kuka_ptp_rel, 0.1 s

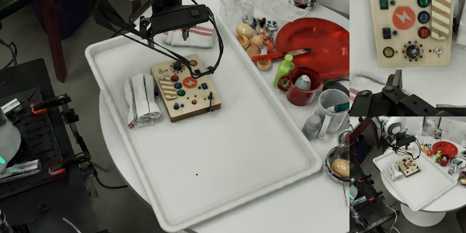R joints 3 11 5 -134 -3 146 -74, 515 68 158, 1 -1 -100, -99 10 -1, 84. Camera 201 -725 1060, 22 52 -83, 92 -39 0

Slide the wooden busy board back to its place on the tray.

PTP_REL {A1 0.29, A2 1.15, A3 -0.03, A4 1.40, A5 -0.46, A6 -0.08, A7 0.21}
